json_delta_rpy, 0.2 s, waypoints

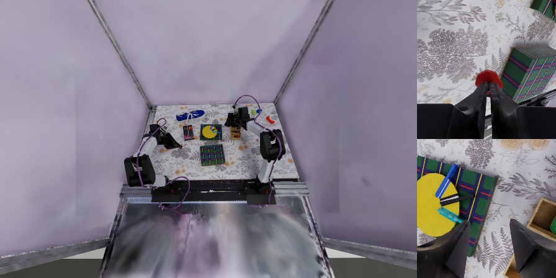R 467 -126 97, 61 48 -63, 29 -88 -38, 46. L 281 243 100, 38 -49 -78, 35 -70 62, 3. Camera -169 10 958, 50 2 -86, 0 -100 -2

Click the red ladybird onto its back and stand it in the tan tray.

{"right": {"position": {"x": -5.3, "y": 34.6, "z": 39.0}, "rotation": {"roll": 9.1, "pitch": -15.0, "yaw": 8.7}}, "left": {"position": {"x": 56.0, "y": -58.1, "z": 38.6}, "rotation": {"roll": -15.1, "pitch": -9.0, "yaw": -5.2}, "grip": 0.00}}
